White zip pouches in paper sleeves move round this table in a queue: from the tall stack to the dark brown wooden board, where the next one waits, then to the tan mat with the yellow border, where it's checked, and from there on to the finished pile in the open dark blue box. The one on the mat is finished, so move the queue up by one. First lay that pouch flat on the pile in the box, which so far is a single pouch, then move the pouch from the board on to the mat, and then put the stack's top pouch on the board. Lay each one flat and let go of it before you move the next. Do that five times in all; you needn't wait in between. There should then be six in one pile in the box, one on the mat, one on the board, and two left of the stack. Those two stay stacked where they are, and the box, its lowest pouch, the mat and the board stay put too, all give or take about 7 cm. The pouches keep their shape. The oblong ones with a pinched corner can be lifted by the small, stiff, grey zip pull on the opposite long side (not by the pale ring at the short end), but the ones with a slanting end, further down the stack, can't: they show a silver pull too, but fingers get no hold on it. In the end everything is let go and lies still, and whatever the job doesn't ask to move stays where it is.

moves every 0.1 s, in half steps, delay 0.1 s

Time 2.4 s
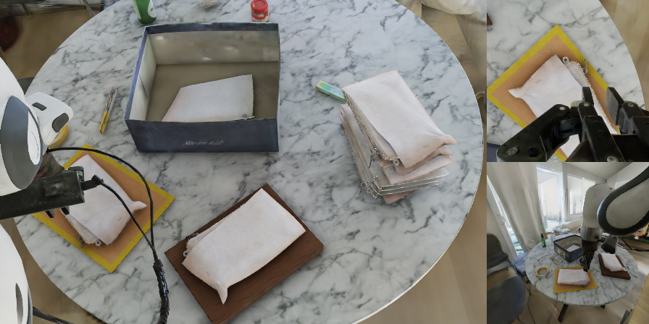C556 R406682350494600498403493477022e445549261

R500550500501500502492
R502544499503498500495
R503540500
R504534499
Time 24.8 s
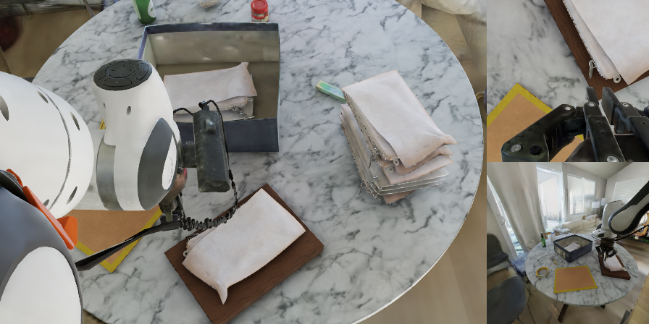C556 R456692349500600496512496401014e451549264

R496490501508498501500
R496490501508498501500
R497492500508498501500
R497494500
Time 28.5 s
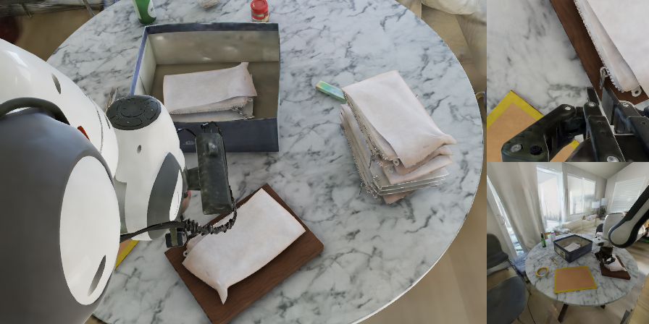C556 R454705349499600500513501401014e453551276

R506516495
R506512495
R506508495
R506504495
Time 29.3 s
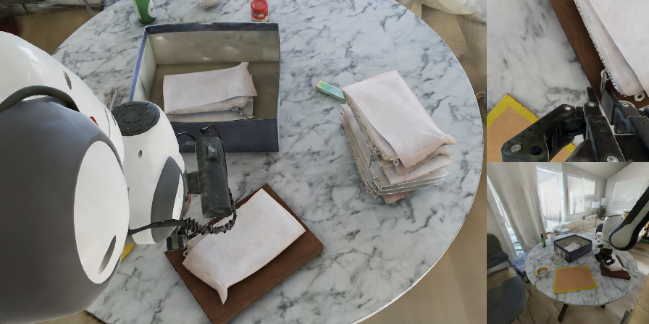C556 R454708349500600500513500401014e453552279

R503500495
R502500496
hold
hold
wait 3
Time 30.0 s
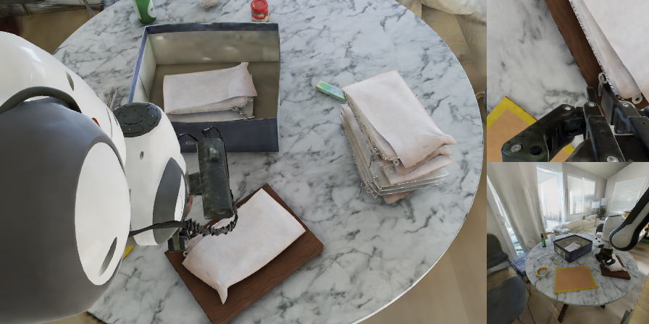C556 R455708348500600500513500401014e453552279

R500498500500500500486
R500498500500500500486
R500498500500500500490
hold
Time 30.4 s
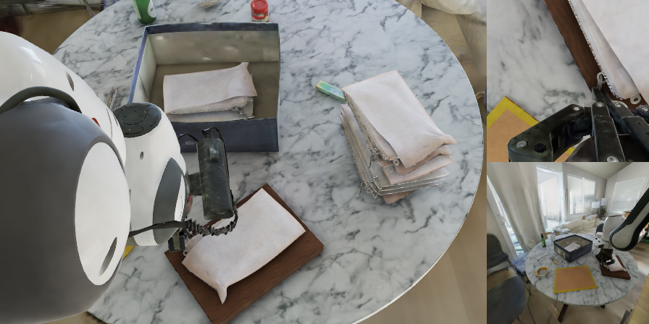C556 R455708348500600500513500401001e453552279

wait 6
R500488500
R500476500
R499452498
R499432496
R498414494
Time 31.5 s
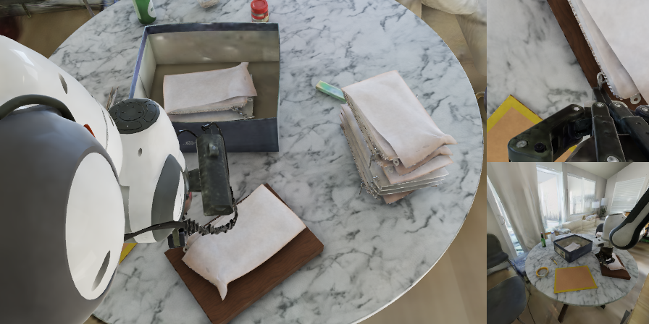C556 R455705349501600501513501401001e453551275

R495402494
R492426494
R489452494
R486478493497498505499
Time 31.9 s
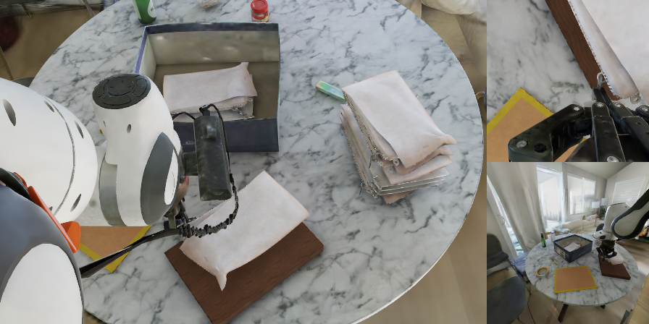C556 R457693349502600501512501401001e451549264

R485496492495498504499
R485502492494496505499
R483502493495496504499
R486502496497498505499
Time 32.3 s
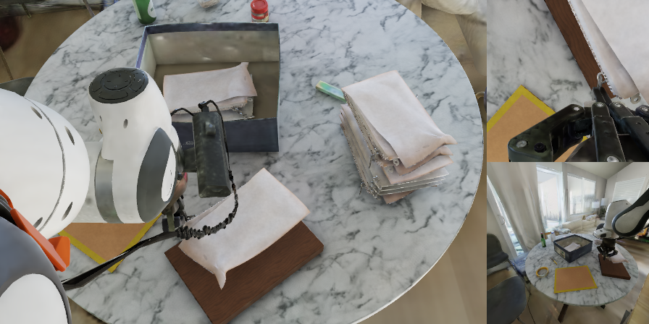C556 R456692349502600501512501401001e450548261

R490500501
R496500501
hold
R501498504
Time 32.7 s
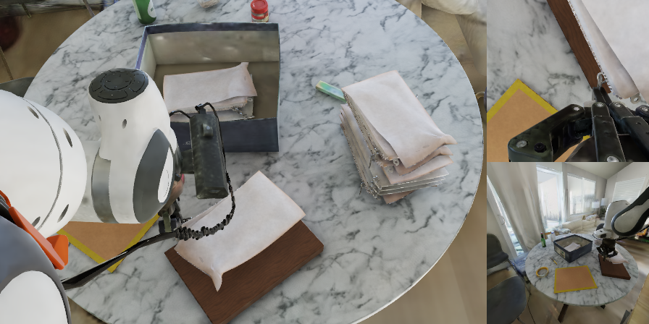C556 R455692348500600500513500401001e450548261

R501498504
R501498504
R501498504
hold
hold
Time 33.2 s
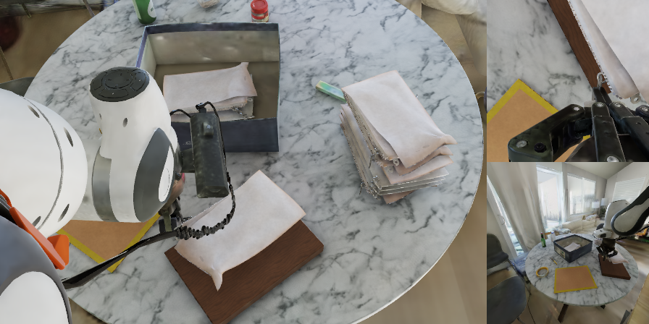C556 R455692348500600500513500401001e450548261

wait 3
R494494508500504500499
R486488515500510500499
R474482531500520500499
R461480541499530498499
R448480556499540498499
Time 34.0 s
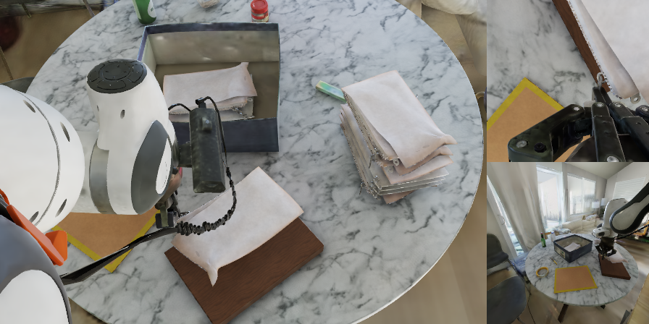C556 R453689351499600500508500400001e450548261

R437482565499546498499
R449492554499538498499
R449496557499540498499
R447498561499544498499
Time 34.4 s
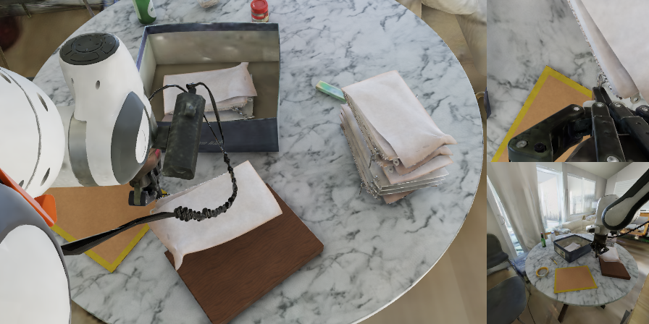C556 R445686359499600500489500401001e449549265

R458498549499536498499
R453498556497538497499
R450498561497542497499
R462500551499534496499
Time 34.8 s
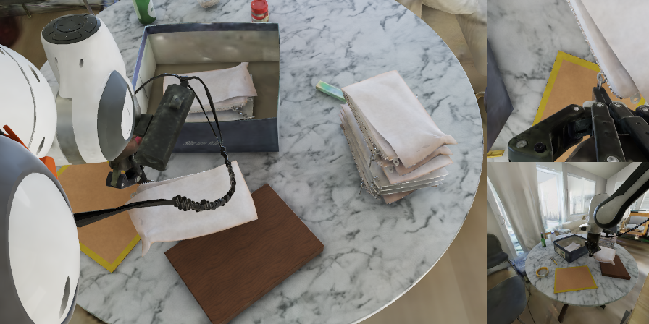C556 R438684366498600500471500404001e449550270

R457500558499536496499
R453500562499542496499
R461500552499534496499
R455500558497536497499
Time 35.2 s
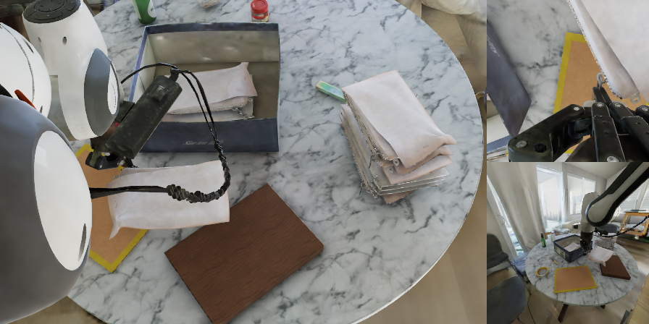C556 R431682374498600501453500411001e449551276

R451500563497542497499
R462502554498534494499
R456502559498538494499
R451504566499542496499
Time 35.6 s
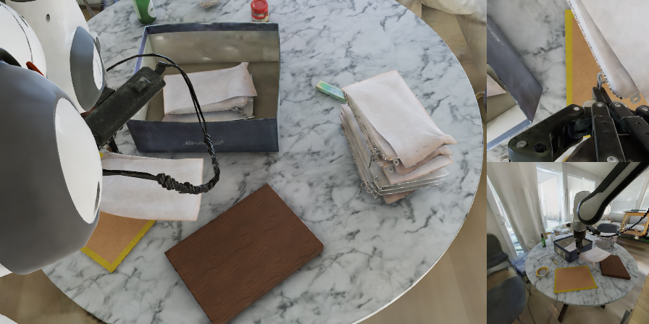C556 R424681382498600500439499421001e448553283

R460504555499536496499
R454508560499538496499
R451512566499542496499
R462514554499534496499
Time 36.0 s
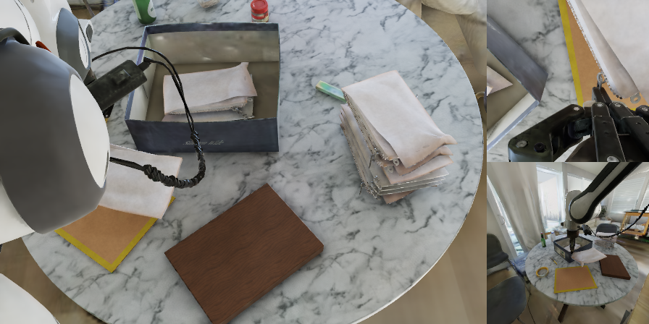C556 R416680389498600500425498434001e448556289

R457524561499536496499
R457534566499542496499
R466534558500536494499
R469556553500532494499
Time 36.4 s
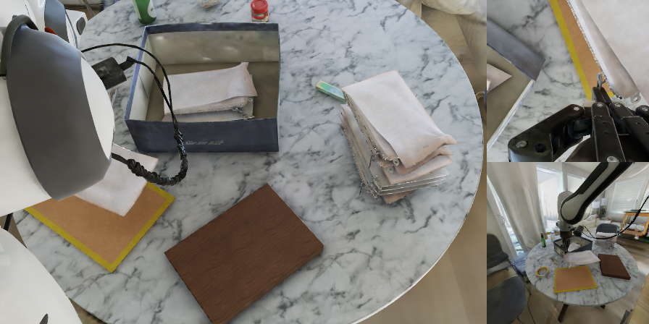C556 R409681397497600500414498448001e446560297

R474574546499528493499
R475586545500528494499
R481600540500520494499
R489604533503514497499
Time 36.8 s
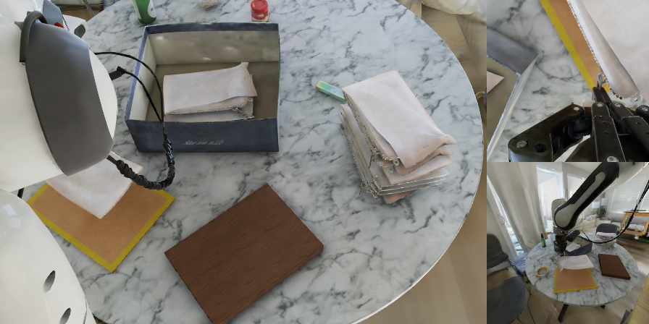C556 R404689401498600499408498460001e444565305

R495594525503508497499
R501582520505506496499
R502568517505504496499
R500556516506504498499
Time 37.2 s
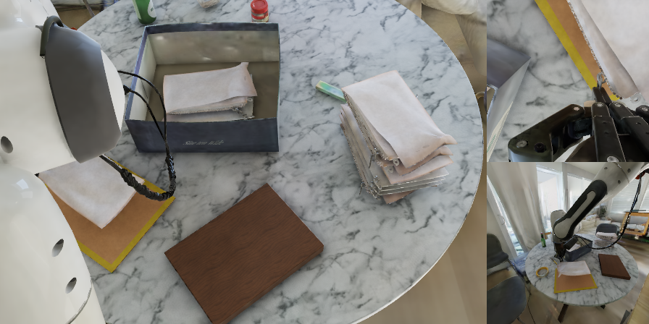C556 R404701403498600497407498463001e442572312

R499544514506504498499
R499538511506504498499
R499534511506504498499
R499534511506502498499
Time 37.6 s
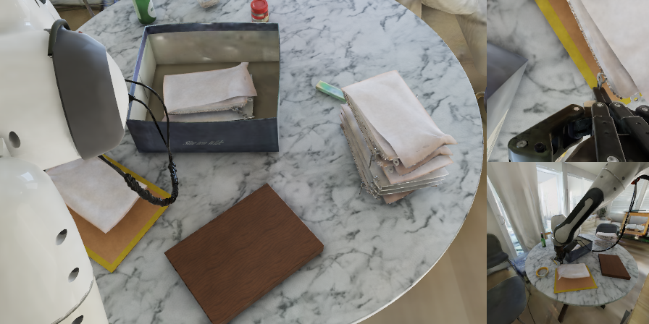C556 R404707404498600497407497463001e442574314

R499528511507502496499
R501530510505502496499
R499530508505504496499
R499530508506504498499
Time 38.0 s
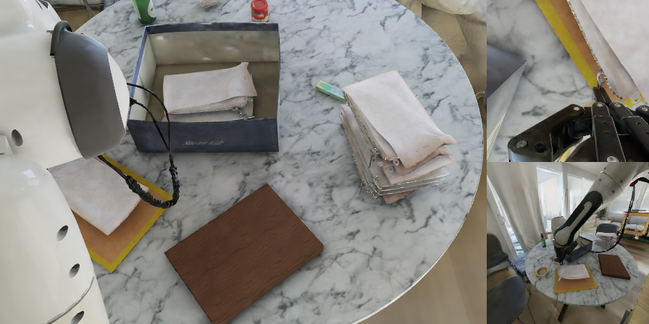C556 R404709404498600498407498463001e442576315

R499528508506502498499
R499524508506502498499
R499518508506502498499
R499516508506502498499
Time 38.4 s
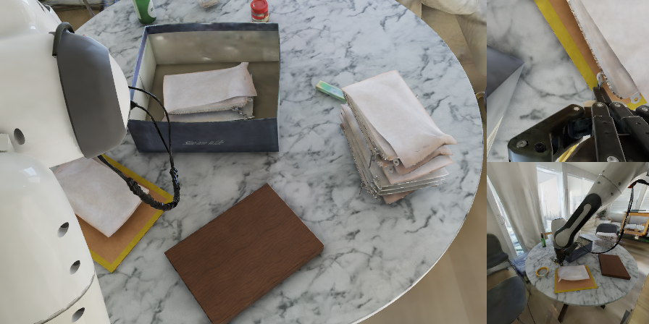C556 R404711404498600498407498463001e441577316

R499514508505502496499
R501514507505502496499
R500512506
R501510504
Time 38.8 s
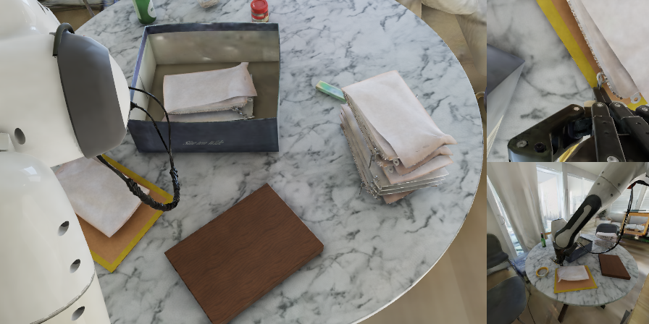C556 R404712405499600499407499464001e441577317

R500504503
hold
hold
hold
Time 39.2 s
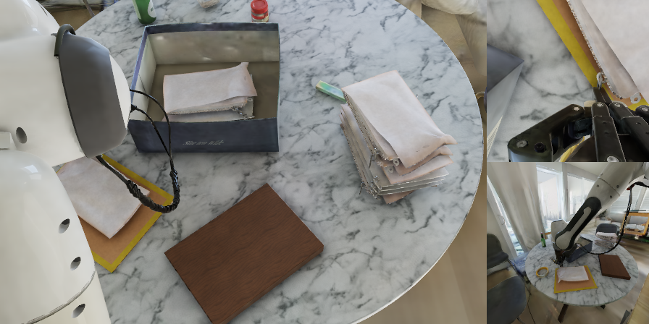C556 R403713405500600500407500464001e441578317

hold
hold
hold
R502500499500500500514
R502500499500500500513
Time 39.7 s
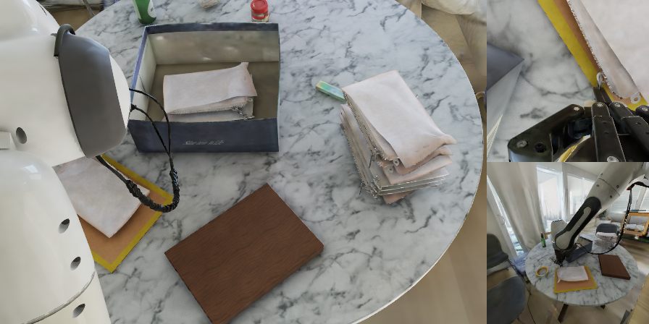C556 R403713405500600500407500464002e441578317

R502500499500500500510
hold
hold
hold
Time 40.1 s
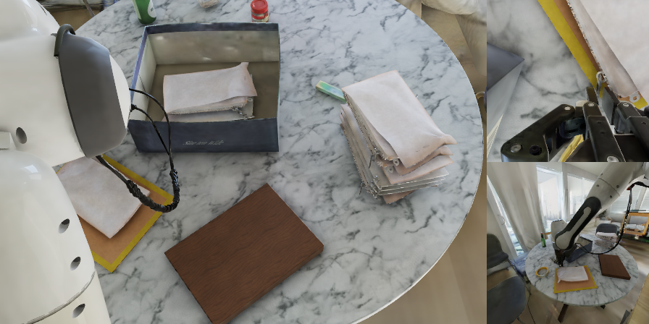C556 R403713405500600500407500464014e441578317

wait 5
R500492500
R498484501
R498464501
R500446503
R500414500
R500388494
R510360487
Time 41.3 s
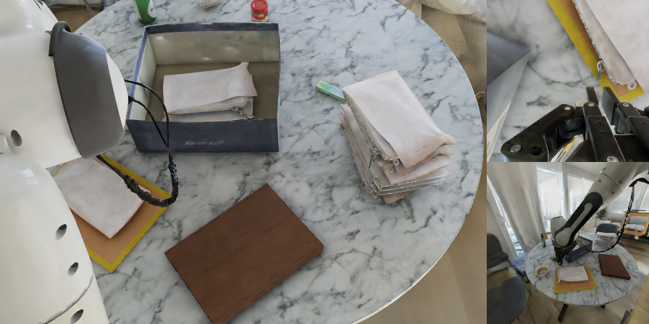C556 R404707407500600502407501464014e441575315

R518342482494504502500
R555352469495506504500
R587370460494510505500
R604412452494510505500
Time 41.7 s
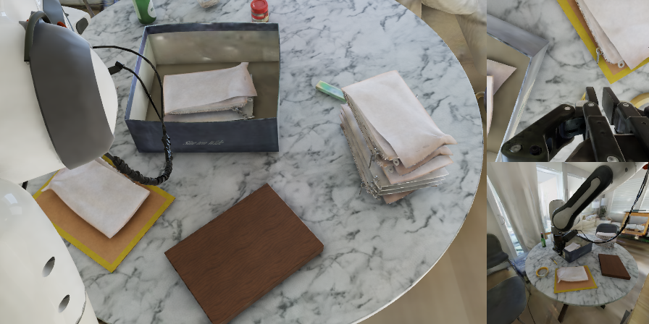C556 R408685408502600503405503467014e443566306

R605444447494510505500
R596466446494508505500
R569480451494504505500
R566484454495504504500
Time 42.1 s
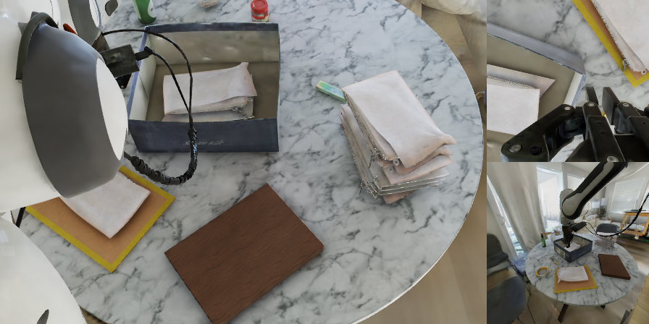C556 R424676404502600502404502474014e448560297

R569484454495506504500
R580484455497508505500
R567484461497506505500
R570484461497506505500
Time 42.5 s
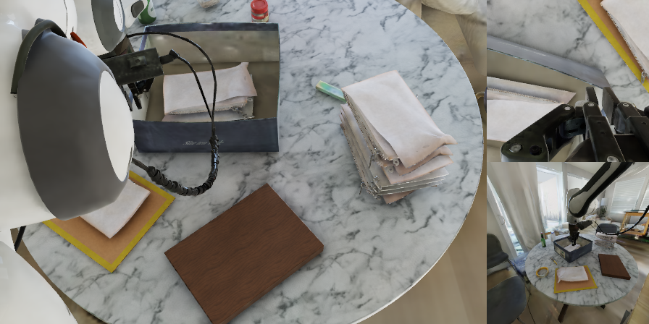C556 R436675401502600501402502478014e450557293

R570484461498506507500
R578484459498506507500
R564486464500504506500
R565484465500504506500
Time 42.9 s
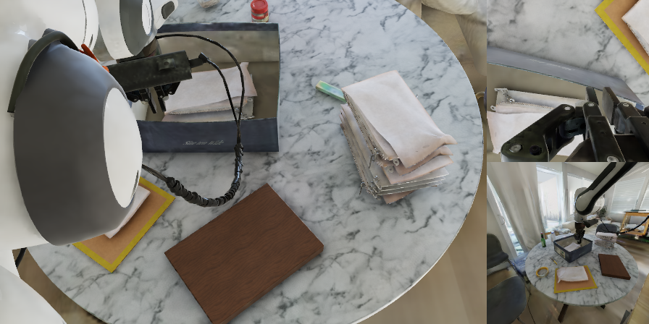C556 R448673397502600500401502483014e453556289

R567484464500506506500
R575484464500508506500
R562486468500506506500
R565486468500506506500
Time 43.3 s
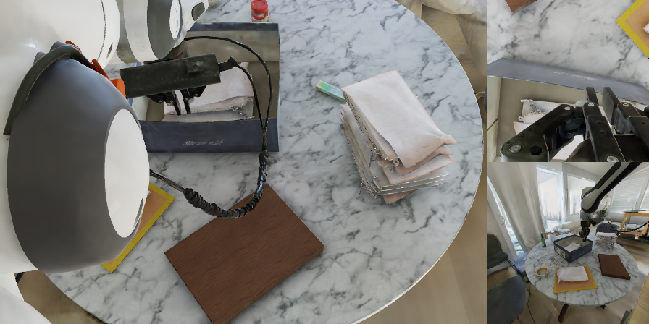C556 R460672394502600500401502488014e455554286

R566486467500506506500
R575484464500506506500
R560486469501504507500
R562484468501504507500
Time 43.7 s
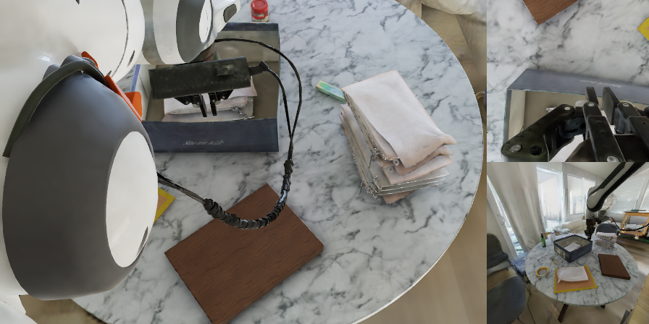C556 R472671391503600500400503493014e456553284

R563484466498506507500
R573484466500508506500
R558486469498506507500
R560486469498504507500
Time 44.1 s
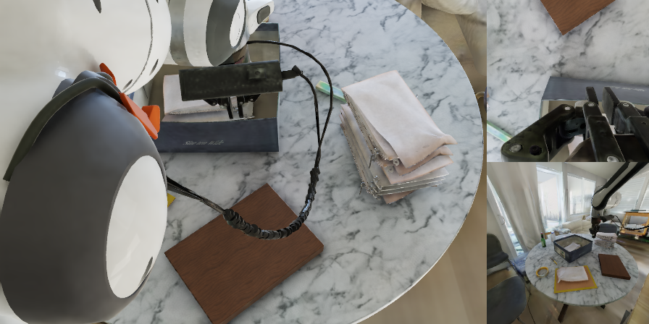C556 R484669388503600500400503498014e458553282

R562484468498506507500
R572484467498506507500
R557484472501504507500
R560482475501504507500
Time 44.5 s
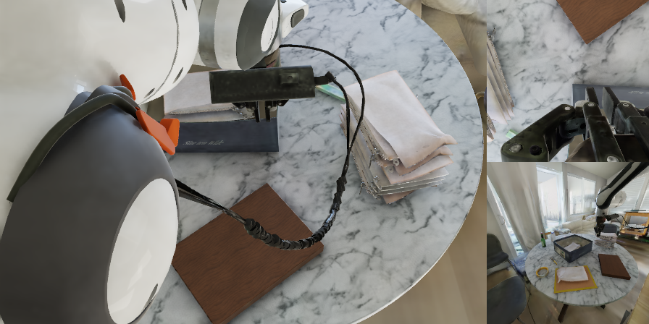C556 R495668385503600500400503502014e460553281

R564482476501506507500
R573482474501506507500
R560482480498506507500
R564482482498506507500
